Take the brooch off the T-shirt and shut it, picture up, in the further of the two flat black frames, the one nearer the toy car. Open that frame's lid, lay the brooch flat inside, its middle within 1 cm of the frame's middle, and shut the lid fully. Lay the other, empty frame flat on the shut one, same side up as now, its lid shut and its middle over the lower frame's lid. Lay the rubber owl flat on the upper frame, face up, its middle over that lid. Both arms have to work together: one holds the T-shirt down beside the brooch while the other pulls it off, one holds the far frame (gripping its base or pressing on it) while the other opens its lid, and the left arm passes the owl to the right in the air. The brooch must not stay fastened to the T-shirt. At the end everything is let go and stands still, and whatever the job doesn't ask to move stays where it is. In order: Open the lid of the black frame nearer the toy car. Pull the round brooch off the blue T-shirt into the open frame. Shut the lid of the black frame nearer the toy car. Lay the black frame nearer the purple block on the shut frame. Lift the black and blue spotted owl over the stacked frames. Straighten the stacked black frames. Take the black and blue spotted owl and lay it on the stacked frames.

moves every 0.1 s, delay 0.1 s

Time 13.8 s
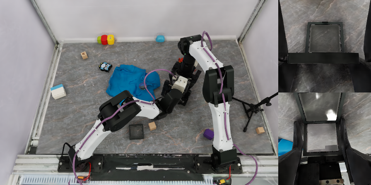C560 R546724389490598483587500451085 L544736394544536583589498454085

R503475508503499500500 L486474466502510511485
R501466509504497500500 L487470458503517519485
R486469495508490498500 L486466456505523525476
R474478479510484496500 L484461458506526527486
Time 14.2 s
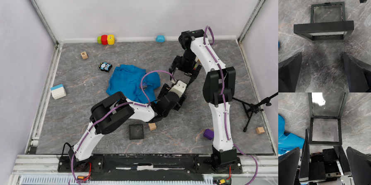C560 R545715393489599491587505451085 L537735385543546578583512446069

R455486470512477494492 L480456465507527526477
R440481477520472496492 L478451471508527524485
R434482496525471497490 L477446477509528522476
R436488505526472497500 L477443481510528521486
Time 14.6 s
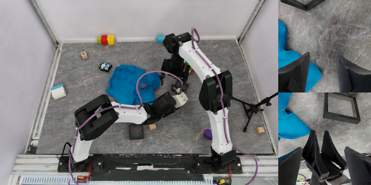C560 R530710382495600499596505472077 L526731373542564565555538426042

R441497518525474496493 L475445487509528521477
R441498529525474496500 L472449492509528522486
R448501538524477497495 L470454500509526522481
R457510540520480496500 L470457506509525521490
